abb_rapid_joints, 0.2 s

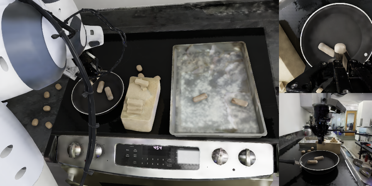R joints 19 25 -3 -117 4 143 42, 579 175 129, 1 3 -100, 48 88 3, 12. Camera -4 -208 872, 56 22 -80, 14 -98 -17
MoveAbsJ [19.2,24.6,-2.7,-116.8,3.5,143.0,42.0], vmax, fine, tool0;
g_MoveTo 11.6;

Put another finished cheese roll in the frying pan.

MoveAbsJ [22.3,33.0,-2.7,-109.6,1.6,142.9,45.2], vmax, fine, tool0;
g_MoveTo 0.3;
